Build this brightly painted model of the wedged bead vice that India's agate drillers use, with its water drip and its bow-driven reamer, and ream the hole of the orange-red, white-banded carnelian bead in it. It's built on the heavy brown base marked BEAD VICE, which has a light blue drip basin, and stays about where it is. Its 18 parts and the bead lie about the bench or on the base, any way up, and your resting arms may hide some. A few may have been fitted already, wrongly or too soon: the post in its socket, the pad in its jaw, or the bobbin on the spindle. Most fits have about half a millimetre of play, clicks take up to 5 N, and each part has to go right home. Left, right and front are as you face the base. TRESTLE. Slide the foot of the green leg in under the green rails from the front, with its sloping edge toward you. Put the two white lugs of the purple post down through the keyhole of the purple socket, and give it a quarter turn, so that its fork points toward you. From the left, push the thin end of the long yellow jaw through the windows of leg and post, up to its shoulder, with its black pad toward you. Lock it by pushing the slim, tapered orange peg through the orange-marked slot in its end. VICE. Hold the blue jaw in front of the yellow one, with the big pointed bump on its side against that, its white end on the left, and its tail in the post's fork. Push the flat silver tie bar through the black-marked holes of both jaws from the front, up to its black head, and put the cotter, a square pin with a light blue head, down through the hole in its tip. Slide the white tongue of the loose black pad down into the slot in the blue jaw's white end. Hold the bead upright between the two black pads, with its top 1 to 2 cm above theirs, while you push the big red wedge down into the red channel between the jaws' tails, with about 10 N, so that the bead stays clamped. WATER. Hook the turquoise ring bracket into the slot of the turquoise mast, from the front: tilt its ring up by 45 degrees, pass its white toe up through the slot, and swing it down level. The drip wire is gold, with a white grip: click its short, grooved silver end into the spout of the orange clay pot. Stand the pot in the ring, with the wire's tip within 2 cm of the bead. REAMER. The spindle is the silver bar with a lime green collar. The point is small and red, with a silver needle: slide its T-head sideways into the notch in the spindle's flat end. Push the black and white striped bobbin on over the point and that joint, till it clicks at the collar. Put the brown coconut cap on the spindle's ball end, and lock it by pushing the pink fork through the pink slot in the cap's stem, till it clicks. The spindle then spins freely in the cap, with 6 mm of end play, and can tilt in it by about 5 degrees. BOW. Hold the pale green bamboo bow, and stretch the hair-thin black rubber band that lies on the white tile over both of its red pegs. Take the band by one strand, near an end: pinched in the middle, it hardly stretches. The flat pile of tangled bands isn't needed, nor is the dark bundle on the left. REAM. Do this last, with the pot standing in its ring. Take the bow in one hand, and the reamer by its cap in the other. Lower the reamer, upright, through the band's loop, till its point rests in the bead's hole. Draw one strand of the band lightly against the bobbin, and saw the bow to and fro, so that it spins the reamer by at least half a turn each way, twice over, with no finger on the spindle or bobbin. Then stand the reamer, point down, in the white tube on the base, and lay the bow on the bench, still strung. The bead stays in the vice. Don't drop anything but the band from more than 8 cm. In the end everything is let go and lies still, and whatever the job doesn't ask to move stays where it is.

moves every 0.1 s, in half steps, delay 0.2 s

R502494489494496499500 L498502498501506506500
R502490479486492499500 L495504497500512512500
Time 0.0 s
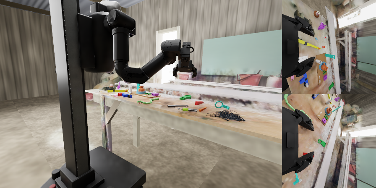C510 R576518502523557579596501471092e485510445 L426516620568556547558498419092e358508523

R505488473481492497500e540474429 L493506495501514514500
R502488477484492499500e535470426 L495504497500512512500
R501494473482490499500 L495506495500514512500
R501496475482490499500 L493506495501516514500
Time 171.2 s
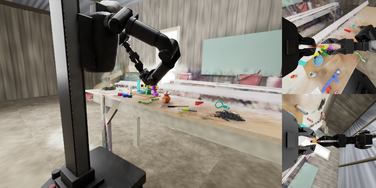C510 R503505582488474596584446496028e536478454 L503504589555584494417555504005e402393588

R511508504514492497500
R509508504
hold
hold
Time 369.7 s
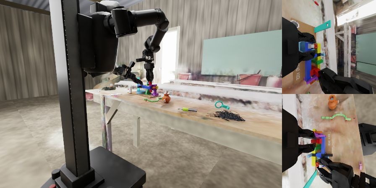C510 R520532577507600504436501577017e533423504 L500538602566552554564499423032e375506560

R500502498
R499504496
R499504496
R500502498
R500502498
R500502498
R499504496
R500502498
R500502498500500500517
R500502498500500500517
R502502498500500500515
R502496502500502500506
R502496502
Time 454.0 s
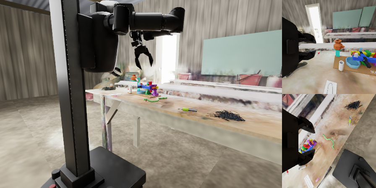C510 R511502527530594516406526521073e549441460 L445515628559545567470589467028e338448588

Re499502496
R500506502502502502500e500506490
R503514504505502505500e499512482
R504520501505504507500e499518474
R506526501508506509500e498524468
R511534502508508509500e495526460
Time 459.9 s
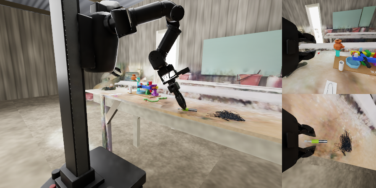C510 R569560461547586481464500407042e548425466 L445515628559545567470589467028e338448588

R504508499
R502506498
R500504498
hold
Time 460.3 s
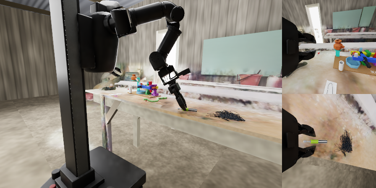C510 R570562461547586482464500407042e548426466 L445515628559545567470589467028e338448588

hold
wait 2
R500500500502502500466
R500500500500502500466
R500500500500500500475
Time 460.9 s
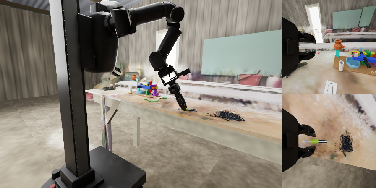C510 R570562460547586482464500407038e548427466 L445515628559545567470589467028e338448588

R500500502500500500490
R500500498500500500490
R500500498500500500490
hold
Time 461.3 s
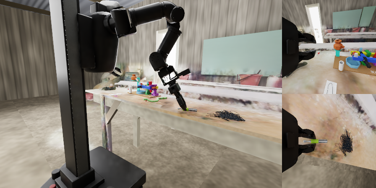C510 R570562461547586482463500407018e548426466 L445515628559545567470589467028e338448588

hold
R500488498
R500476498
R500470502
R502480502
R502480502
R500474500
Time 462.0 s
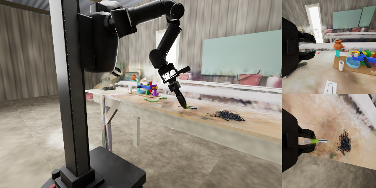C510 R569558460547586482463500407018e548422465 L445515628559545567470589467028e338448588

R500470502
R502482500
R502492500
hold
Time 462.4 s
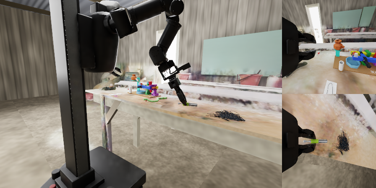C510 R569554460547586482463500407018e547418465 L445515628559545567470589467028e338448588

hold
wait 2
R502500500500504500490e499500496
R503500495502514500490e501504486
R505502493506528497490e504510469
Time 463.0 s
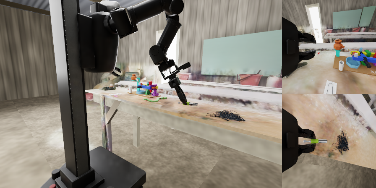C510 R570553460547586481463500407018e547417464 L445515628559545567470589467028e338448588

R504502487507542497490e506516454
R495504487510554500490e503520440
R483502487511564504490e501524431
R466502492514572510490e498530423
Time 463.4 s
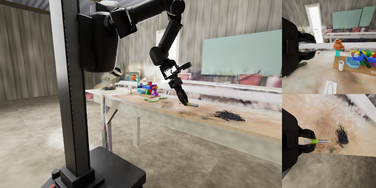C510 R569554457542587473442503419018e547420457 L445515628559545567470589467028e338448588

R446504504517580515490e493534418
R428500518521584523490e488540415
R414492541524584530490e482544414
R407478560527582538490e476548417
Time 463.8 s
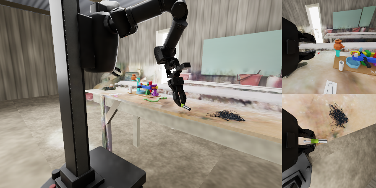C510 R558554454515592464408500462018e546426442 L445515628559545567470589467028e338448588

R408462584532580543490e471548420
R417444599535574544490e466550429
R432428604537566544490e464548436
R449416597536556542490e463544444
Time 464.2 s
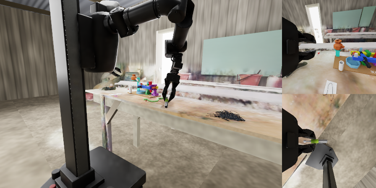C510 R537548466470594487405472517018e541435425 L445515628559545567470589467028e338448588

R467412584536546538490e465540452
R481418575532536531490e469534463
R493434552524528522490e477524474
R500458531517516513490e485514483
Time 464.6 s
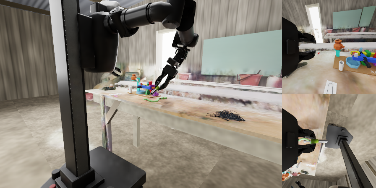C510 R526532485445580525430440537018e535444415 L445515628559545567470589467028e338448588

R501482508507506505490e493506493
R502496500
hold
hold
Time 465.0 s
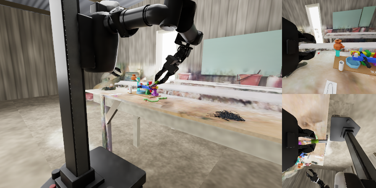C510 R525524490442572538438431538018e532447411 L445515628559545567470589467028e338448588

hold
R493502505502502502490e497504496
R477504521510510508490e488516488
R457506541517518517490e473534477
R440506558525528526490e458552469
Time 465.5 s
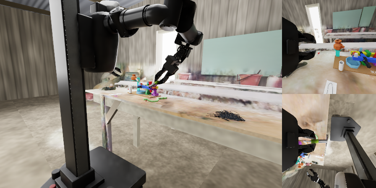C510 R525524492442571540440429537018e531448410 L445515628559545567470589467028e338448588

R434494582533538533490e440566464
R436482595534548540490e426576463
R449470607535556548490e413584469
R468462610535564555490e400588476
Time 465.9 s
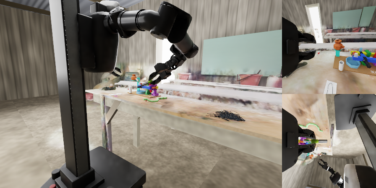C510 R514523507444549567463413533018e521459404 L445515628559545567470589467028e338448588

R489460606530568562490e388588486
R505464595523568569490e380586500
R517476582518566574490e378578513
R515492568516558576490e380570524
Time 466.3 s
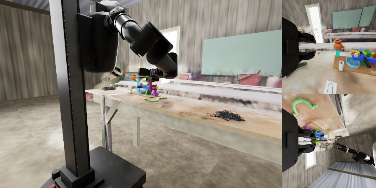C510 R511516529473512595515402516018e500476400 L445515628559545567470589467028e338448588

R505508560513548579490e386560533
R494516554508538578490e396550540
R481516550509528570490e408538542
R474514546509520557490e426528538
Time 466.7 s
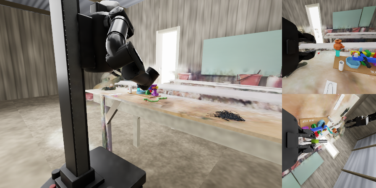C510 R516516543512500599566426492018e477489405 L445515628559545567470589467028e338448588

R472510536506512544490e447518530
R480502522505506526490e469510518
R492498510502502510490e487504508
R497498505
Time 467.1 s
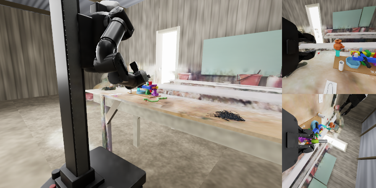C510 R512519551525503597587455479018e463495412 L445515628559545567470589467028e338448588

R498496502
hold
hold
hold
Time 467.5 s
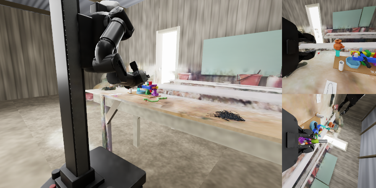C510 R511519551526503597588458478018e461495412 L445515628559545567470589467028e337448588

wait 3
L515500481485502495510
L529500462470506489510
L538486462467506486508
L533486467467504488500
L537486467469506487500
L535488467469506487500
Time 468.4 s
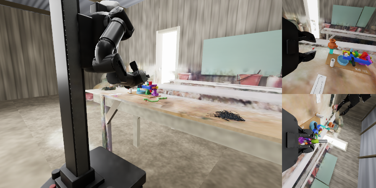C510 R511519551526503597588458478018e461495412 L450517620564555554474582449038e336446587

L532490465467504488500
L533488467467504488500
L535490467467506488500
L533492469467506488500
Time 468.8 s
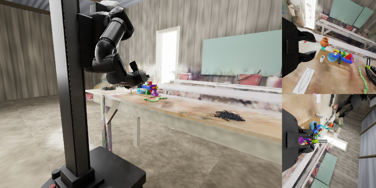C510 R511519551526503597588458478018e461495412 L458516611571560536478568430038e334444586

L533492467465504488500
L534492465465504488500
L536492465467506488500
L534496463465506488500
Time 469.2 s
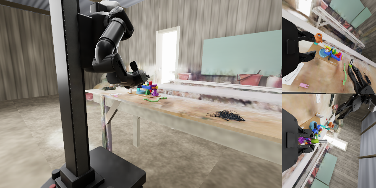C510 R511519551526503597588458478018e461495412 L465514602578561516479549416038e335443587

L533498461465506488500
L533498461465506488500
L533502459466506490500
L533504459466506490500
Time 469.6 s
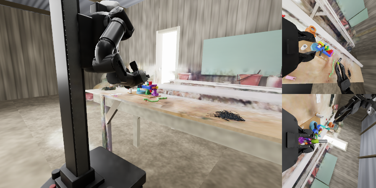C510 R511519551526503597588458478018e461495412 L472512594584555498479528406038e338445589

L533502459463506489500
L531502460464506491500
L531504460464506491500
L533500457463506489500
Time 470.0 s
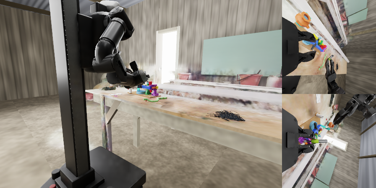C510 R511519551526503597588458478018e461495412 L479511585587544480476505403038e343448592

L533504457466506490500
L533504457466506490500
L532502455464508491500
L530504456464508491500
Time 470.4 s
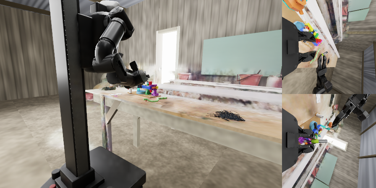C510 R511519551526503597588458478018e461495412 L487510576589530466471482406038e350454595

L533502457463506489500
L531504460466506490500
L520506474481504495500
L519504482489500498500
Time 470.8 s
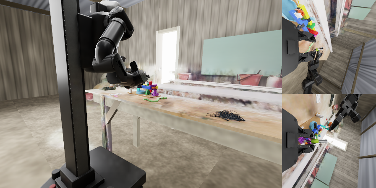C510 R511519551526503597588458478018e461495412 L493509567589512456463461415038e358462596

L522500486491500498500
L521500482493502497500
L518498488495500497500
L515498491496500499500
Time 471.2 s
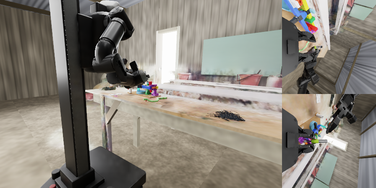C510 R511519551526503597588458478018e461495412 L498510563589506454461455420038e363466596

L511500494496500499500
L511500494
L511500492496500499500
L511498494
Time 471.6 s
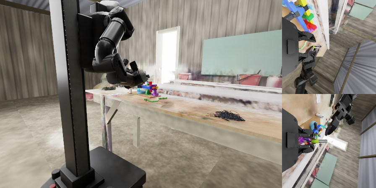C510 R511519551526503597588458478018e461495412 L500510561588504453461453421038e366468596

L509500494498500498500
L506500499
hold
hold
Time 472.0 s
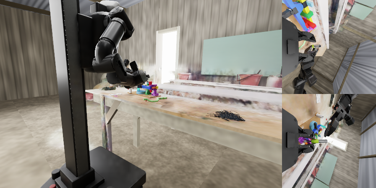C510 R511519551526503597588458478018e461495412 L502510560588503453460452422038e368469596

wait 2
L509498496500502500500
L521498492498504500500
L515498495
L513498495
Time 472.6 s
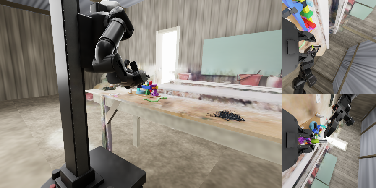C510 R511519551526503597588458478018e461495412 L503510559588502453460451423038e369470596

L515500495502502500500
L517500493
L510500498
L506502497
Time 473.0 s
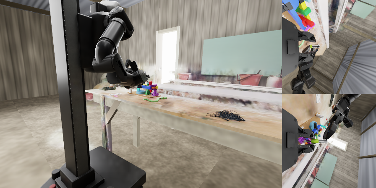C510 R511519551526503597588458478018e461495412 L507509558587502451458451423038e372471596

L509500496
L511500494
L511500494
L509502496
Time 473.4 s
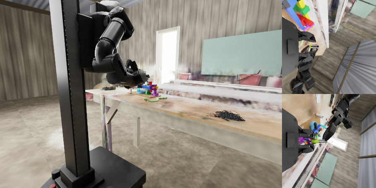C510 R511519551526503597588458478018e461495412 L508509557587502451458451423038e374471596

L504502497
hold
hold
hold
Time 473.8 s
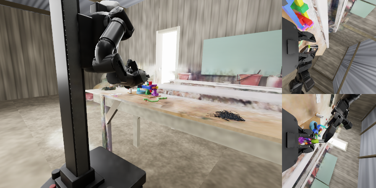C510 R511519551526503597588458478018e461495412 L510509556587502451458451423038e375472596

L500502500500500502469
L500500500500500502469
L500498502500500500477
L500498500500500500490
L500500500500500500490
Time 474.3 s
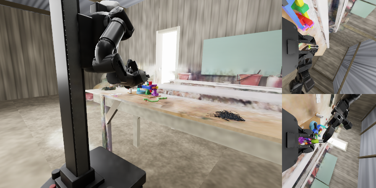C510 R511519551526503597588458478018e461495412 L510510556587502451458451423018e375472596

L500500500500500500490
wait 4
L499494506
L498488511
L496484513
L497482515
L496484513
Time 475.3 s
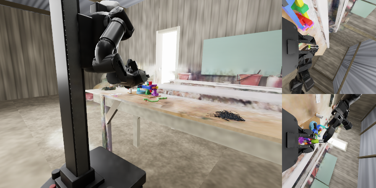C510 R511519552525503597588458478018e461495412 L509509557587502451458451424018e375471596

L496484513
L496484511
L496484511
L496486511
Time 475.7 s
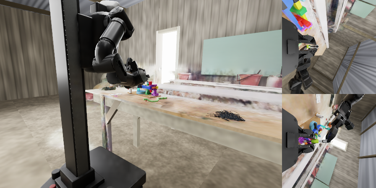C510 R511519552525503597588458478018e461495412 L509505560587502451458451423018e373469597

L496486511
L496486511
L496484511
L497490507
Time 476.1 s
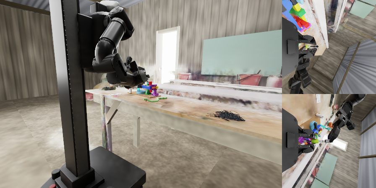C510 R511519551525503597588458478018e461495412 L508503562587502451458451423018e372467598

L500496502
hold
hold
L498482498503500506490e491484506
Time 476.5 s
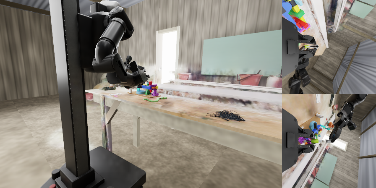C510 R511519551526503597588458478018e461495412 L507501563587502451458451423018e370465598

L488448492515498514490e470450512
L473418487526496518490e452426513
L468428482525498514490e457436508
L481462487513500504490e478470502
L495492495
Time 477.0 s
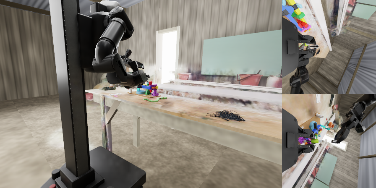C510 R511519551526503597588458478018e461495412 L504492562587517454465456417018e365457600

hold
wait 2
L498516502502500502490e500502500
L496550503509496506490e504510497
L494596503516494511490e506522497
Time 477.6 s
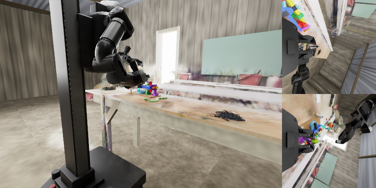C510 R511519551525503597588458478018e461495412 L502489561587520455465459416018e363454600

L487634496521494514490e511534494
L479658494525492516490e510542490
L466666484527494515490e510546486
L458662473529496515490e509548484
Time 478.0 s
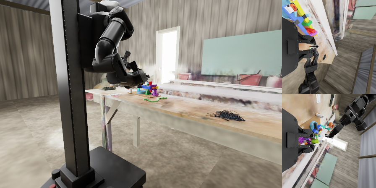C510 R511519551525503597588458478018e461495412 L501510562587532463472470409018e364459599

L455648466529498513490e507546482
L453626458524500510490e505544483
L455600457520502507490e503538483
L464572462515504503490e501528486
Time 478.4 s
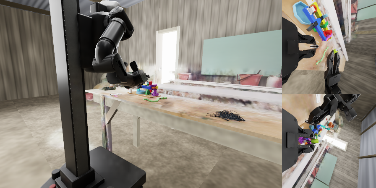C510 R511519551525503597588458478018e461495412 L493541558585547475477490403018e366468596

L479542475508502500490e502518491
L492518487e501508496
L497506496
hold
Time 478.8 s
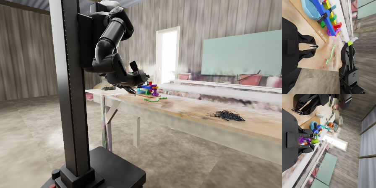C510 R511519551525503597588458478018e461495412 L487553553584550479476499403018e366473594

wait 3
L500504498
L502510498
L500510500
L500510500
